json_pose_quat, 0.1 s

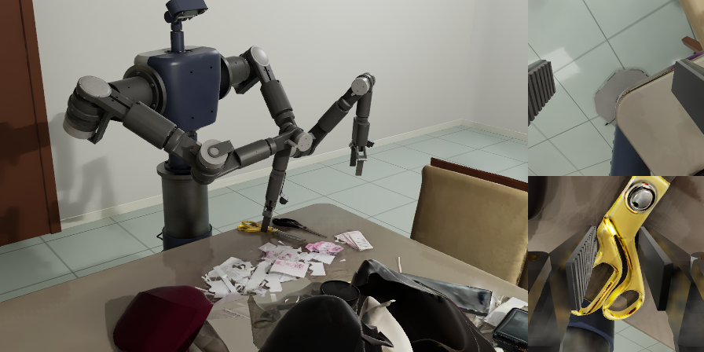R 313 39 20, -20 -8 -98, 41 -91 -1, 30. L 447 426 126, -9 3 -100, 65 -76 -8, 74. Camera 1329 -1481 863, -52 78 -34, 83 56 0
{"right": {"position": [0.313, 0.039, 0.020], "rotation": [0.018, 0.972, 0.211, -0.105], "gripper": 0.030}, "left": {"position": [0.447, 0.426, 0.126], "rotation": [0.030, -0.937, -0.346, 0.035], "gripper": 0.074}}

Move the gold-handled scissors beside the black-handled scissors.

{"right": {"gripper": 0.044}, "left": {"rotation": [0.030, -0.937, -0.347, 0.035]}}
